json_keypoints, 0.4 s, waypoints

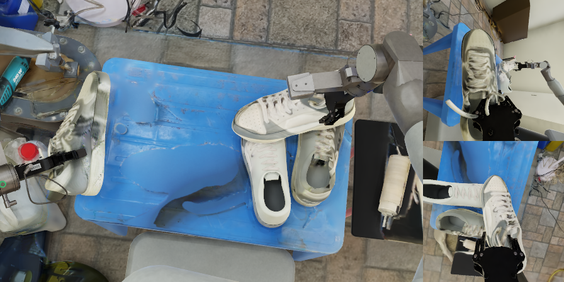R 509 -208 146, -4 23 -97, 98 22 2, 57. L 332 308 156, 50 -76 -42, 5 -45 89, 19. Camera 109 -7 1269, 25 3 -97, 12 -99 0
{"right": {"points": [513.8, -236.0, 262.9, 471.7, -216.5, 145.6, 547.1, -199.5, 146.9]}, "left": {"points": [271.1, 398.9, 206.1, 332.6, 299.3, 173.6, 330.6, 316.9, 139.1]}}

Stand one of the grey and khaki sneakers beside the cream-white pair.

{"right": {"points": [511.4, -235.9, 263.4, 496.9, -209.4, 146.8, 517.0, -204.8, 147.2]}, "left": {"points": [271.1, 398.9, 206.3, 332.1, 303.5, 165.3, 331.1, 312.6, 147.5]}}
